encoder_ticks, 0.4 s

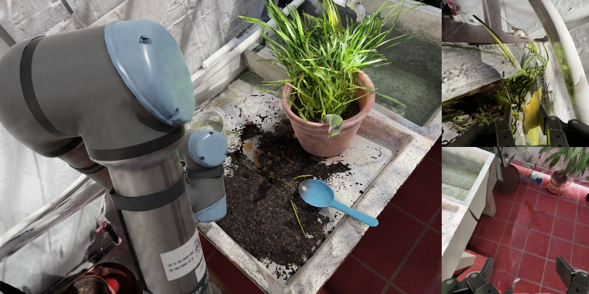R joints -72 -53 -112 -78 81 16, 368 -371 413, 47 -2 -88, -1 -100 2, 88. L joints -66 -121 -140 35 130 -107, 433 544 60, 21 80 -56, 42 44 79, 40. Camera 80 -2 753, 45 42 -79, 44 -87 -22
1232,1451,770,1156,2964,2226,88,1299,669,455,2441,3526,828,40

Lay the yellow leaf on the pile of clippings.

1232,1451,770,1156,2964,2226,88,1293,699,448,2398,3522,814,51
